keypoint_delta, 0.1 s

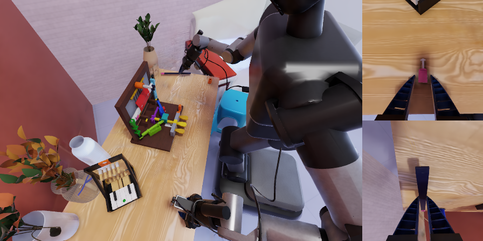R -20 759 976, -51 86 0, -1 -1 -100, 15. L -2 778 57, -55 82 16, 27 -1 96, 35. Camera 796, -1 83 56, 100 1 0

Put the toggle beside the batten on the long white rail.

R500500500500500485500500515 L497505501498500496500499505
